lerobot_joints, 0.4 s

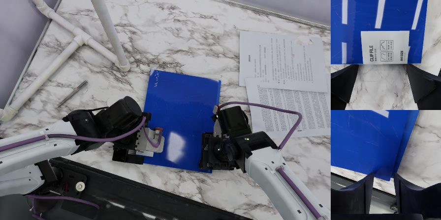R joints 31 94 50 -42 -15 17, 176 -133 21, -8 26 -96, 24 -93 -27, 40. L joints -41 81 36 -19 21 35, 181 98 22, 7 -52 -85, -99 -15 1, 91. Camera 129 -11 748, 23 7 -97, 29 -96 0
{"right_j1.pos": 31.2, "right_j2.pos": 94.0, "right_j3.pos": 49.7, "right_j4.pos": -41.5, "right_j5.pos": -14.7, "right_j6.pos": 16.9, "right_grip.pos": 44, "left_j1.pos": -40.7, "left_j2.pos": 81.4, "left_j3.pos": 36.0, "left_j4.pos": -19.1, "left_j5.pos": 20.6, "left_j6.pos": 35.4, "left_grip.pos": 100}

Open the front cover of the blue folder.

{"right_j1.pos": 33.8, "right_j2.pos": 94.8, "right_j3.pos": 50.5, "right_j4.pos": -40.7, "right_j5.pos": -14.0, "right_j6.pos": 21.0, "right_grip.pos": 45, "left_j1.pos": -40.5, "left_j2.pos": 81.4, "left_j3.pos": 35.9, "left_j4.pos": -19.0, "left_j5.pos": 20.6, "left_j6.pos": 35.5, "left_grip.pos": 100}
